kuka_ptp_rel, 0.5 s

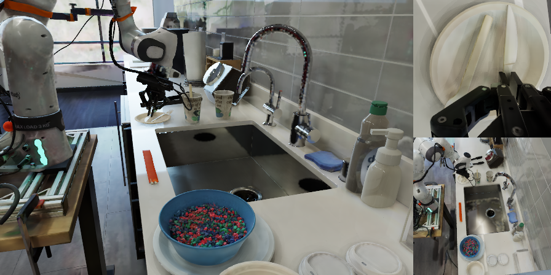R joints 26 21 17 -136 14 148 -43, 318 347 25, -25 9 -97, -91 32 26, 10. Camera 277 -892 403, 21 91 -37, 97 -22 0

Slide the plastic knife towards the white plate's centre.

PTP_REL {A1 -0.08, A2 0.03, A3 0.01, A4 0.03, A5 0.02, A6 -0.12, A7 -0.03}
GRIP(20.8)
